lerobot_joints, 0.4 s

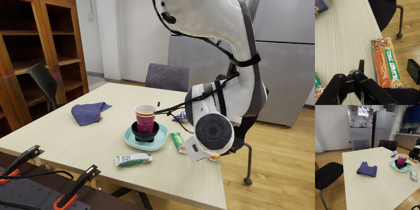R joints -41 52 -2 -105 130 147 22, 534 -414 48, 75 -12 -64, -16 -99 0, 69. Camera 1 -341 440, 86 27 -43, 32 -95 4
{"j1.pos": -40.6, "j2.pos": 51.6, "j3.pos": -2.0, "j4.pos": -105.0, "j5.pos": 129.5, "j6.pos": 146.8, "j7.pos": 22.1, "grip.pos": 79}

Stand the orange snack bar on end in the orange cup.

{"j1.pos": -40.4, "j2.pos": 51.8, "j3.pos": -2.1, "j4.pos": -104.6, "j5.pos": 129.4, "j6.pos": 147.0, "j7.pos": 22.8, "grip.pos": 80}
